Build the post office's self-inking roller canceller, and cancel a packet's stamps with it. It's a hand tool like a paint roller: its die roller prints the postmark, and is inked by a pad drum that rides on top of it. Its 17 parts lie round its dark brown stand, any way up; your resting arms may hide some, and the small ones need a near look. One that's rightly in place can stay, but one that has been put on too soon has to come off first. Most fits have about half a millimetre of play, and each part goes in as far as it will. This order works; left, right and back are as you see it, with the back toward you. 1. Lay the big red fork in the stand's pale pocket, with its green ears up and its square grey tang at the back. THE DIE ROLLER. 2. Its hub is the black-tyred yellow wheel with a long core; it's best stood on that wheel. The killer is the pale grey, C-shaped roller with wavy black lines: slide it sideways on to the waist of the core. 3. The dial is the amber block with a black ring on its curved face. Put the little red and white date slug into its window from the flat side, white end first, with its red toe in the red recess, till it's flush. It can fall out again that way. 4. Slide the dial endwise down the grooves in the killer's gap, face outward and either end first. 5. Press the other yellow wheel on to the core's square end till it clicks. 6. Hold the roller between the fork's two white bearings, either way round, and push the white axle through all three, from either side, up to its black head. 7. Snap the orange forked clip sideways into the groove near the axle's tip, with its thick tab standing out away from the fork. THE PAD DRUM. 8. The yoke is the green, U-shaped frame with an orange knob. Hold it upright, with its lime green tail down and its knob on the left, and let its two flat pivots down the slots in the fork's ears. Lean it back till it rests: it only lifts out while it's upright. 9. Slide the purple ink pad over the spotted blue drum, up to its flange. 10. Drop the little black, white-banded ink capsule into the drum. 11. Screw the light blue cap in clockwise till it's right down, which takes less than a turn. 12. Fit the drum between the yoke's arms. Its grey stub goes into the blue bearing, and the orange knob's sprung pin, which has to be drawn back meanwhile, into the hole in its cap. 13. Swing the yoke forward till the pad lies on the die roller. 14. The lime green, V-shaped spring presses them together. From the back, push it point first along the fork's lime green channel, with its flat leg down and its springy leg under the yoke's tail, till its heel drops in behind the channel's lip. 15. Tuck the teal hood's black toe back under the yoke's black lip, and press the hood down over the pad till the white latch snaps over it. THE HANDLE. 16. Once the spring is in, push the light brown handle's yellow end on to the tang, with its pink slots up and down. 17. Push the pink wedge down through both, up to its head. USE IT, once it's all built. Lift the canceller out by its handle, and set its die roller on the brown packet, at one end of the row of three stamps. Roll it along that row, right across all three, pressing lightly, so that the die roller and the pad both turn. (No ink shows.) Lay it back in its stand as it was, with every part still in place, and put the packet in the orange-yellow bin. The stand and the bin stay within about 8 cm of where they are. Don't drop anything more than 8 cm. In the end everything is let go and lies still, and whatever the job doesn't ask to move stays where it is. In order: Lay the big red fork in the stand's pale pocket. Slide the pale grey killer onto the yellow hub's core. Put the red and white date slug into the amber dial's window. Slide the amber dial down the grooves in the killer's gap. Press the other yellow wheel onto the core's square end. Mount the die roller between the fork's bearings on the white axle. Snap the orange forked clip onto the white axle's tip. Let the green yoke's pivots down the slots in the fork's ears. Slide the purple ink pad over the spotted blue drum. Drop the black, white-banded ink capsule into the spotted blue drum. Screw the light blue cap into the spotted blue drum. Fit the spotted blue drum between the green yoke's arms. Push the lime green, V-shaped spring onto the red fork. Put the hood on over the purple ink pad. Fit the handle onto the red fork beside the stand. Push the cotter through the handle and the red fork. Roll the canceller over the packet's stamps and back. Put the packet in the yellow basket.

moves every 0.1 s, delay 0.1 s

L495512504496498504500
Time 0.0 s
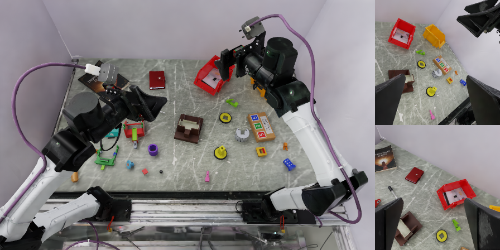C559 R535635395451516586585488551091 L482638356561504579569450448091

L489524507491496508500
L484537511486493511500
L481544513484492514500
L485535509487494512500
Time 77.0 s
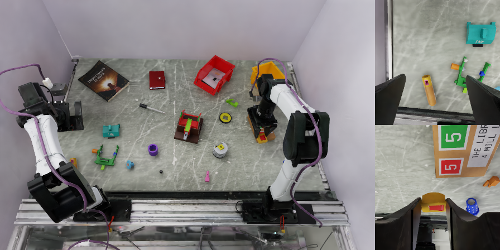C559 R581722373502600498598498518037 L399699367494582557600500510090

R477483544523497505490
R473482550526497506490
R470481554528497507490
R472481550526497508490
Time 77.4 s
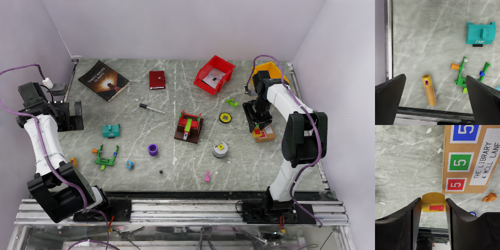C559 R576723382499599513597498522037 L399699367494582557600500510090

R469480551528497509490
R467480551529497510490
R470481544526498509490
R466481544527497510490
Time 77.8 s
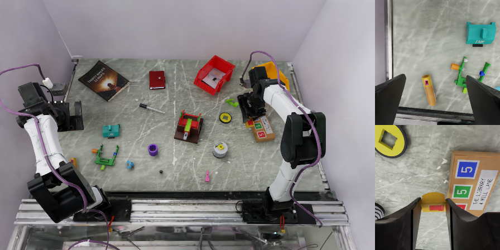C559 R570722393494595532596498526037 L399699367494582557600500510090

R463480546528497511490
R468479540525498510490
R464475542527497512490
R460472545530496513490
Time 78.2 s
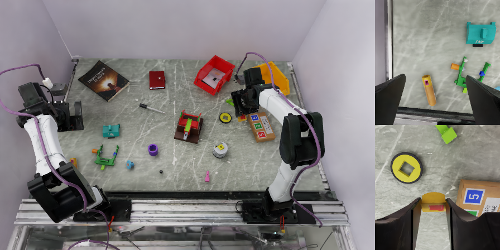C559 R563723401488588546595498530037 L399699367494582557600500510090

R467473537526497512490
R462469537528496513490
R459465539530495514490
R454463539534494516490
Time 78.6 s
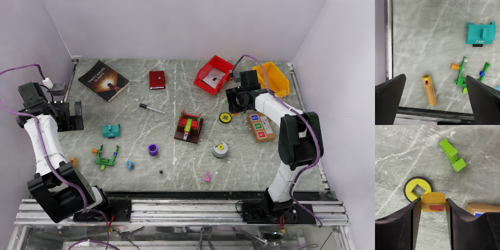C559 R556723408480578559594498533037 L399699367494582557600500510090

R450460538535493517490
R449458534537493519490
R449456533537492519490
R450459528537492520490
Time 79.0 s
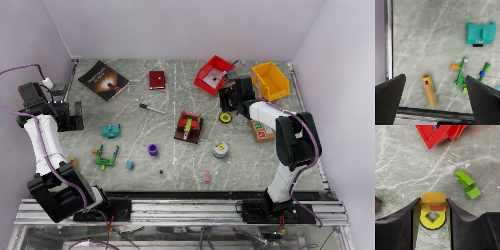C559 R546722414469560574592499540037 L399699367494582557600500510090

R451463524537491520490
R455476518534492520490
R459487512531492519490
R468489509526494516490
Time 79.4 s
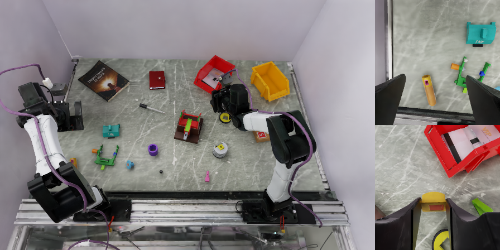C559 R535724417458538582589499546037 L399699367494582557600500510090

R474484509523495514490
R480477510520496513490
R483476509517497511490
R485481506514497510490
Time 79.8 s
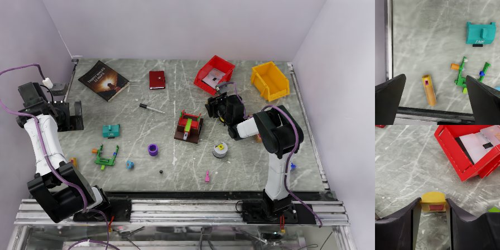C559 R532728419454526585588498548037 L399699367494582557600500510090

R487486503511497508490
R487489502509497508490
R488490501508498507490
R488487501507498507490
